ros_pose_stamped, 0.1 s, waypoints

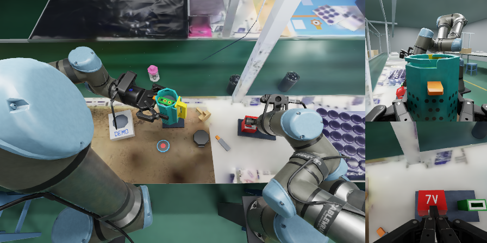R 358 -290 107, 43 -7 -90, -15 -99 1, 0. L 355 50 234, -37 -93 0, -93 37 0, 69. Camera 72 7 749, 41 1 -91, 0 -100 -1
right_pose: {position: {x: 0.3583, y: -0.2903, z: 0.1069}, orientation: {x: 0.972, y: -0.072, z: 0.223, w: 0.021}}
right_gripper: {position: 0.0004}
left_pose: {position: {x: 0.3547, y: 0.0503, z: 0.2335}, orientation: {x: 0.398, y: -0.583, z: 0.397, w: 0.587}}
left_gripper: {position: 0.0692}

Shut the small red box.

right_pose: {position: {x: 0.3424, y: -0.2878, z: 0.0855}, orientation: {x: 0.975, y: -0.072, z: 0.210, w: 0.019}}
left_pose: {position: {x: 0.3550, y: 0.0507, z: 0.2335}, orientation: {x: 0.400, y: -0.585, z: 0.393, w: 0.586}}
left_gripper: {position: 0.0291}
